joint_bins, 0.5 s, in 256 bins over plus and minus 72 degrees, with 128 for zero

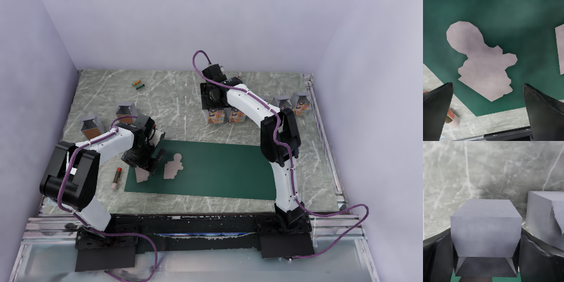R joints 28 125 105 -39 14 20, 475 -90 102, 57 3 -82, 7 -100 1, 63. L joints -23 96 54 -41 1 5, 242 200 29, 10 -7 -99, -47 -88 1, 85. Camera -160 24 952, 48 -9 -87, -8 -100 6

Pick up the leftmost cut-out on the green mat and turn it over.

128 130 126 132 128 128 149 128 129 125 132 128 128 249
